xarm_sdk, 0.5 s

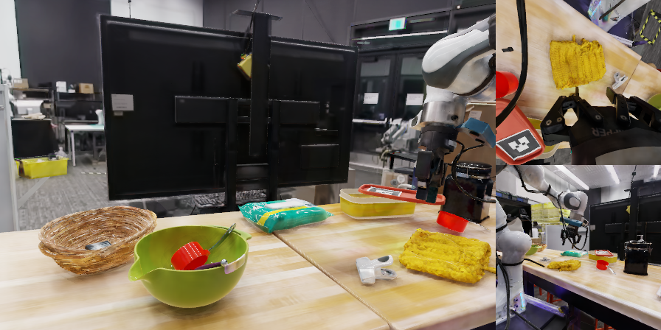R 311 -146 126, -7 27 -96, -13 95 28, 67. Camera -31 618 318, 79 -58 -17, -59 -81 3
arm.set_servo_cartesian([311.4, -146.5, 125.9, 164.0, -1.7, -171.8])
arm.set_gripper_position(633)

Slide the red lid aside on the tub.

arm.set_servo_cartesian([393.4, -229.3, 167.4, 174.2, -0.9, -162.9])
arm.set_gripper_position(267)
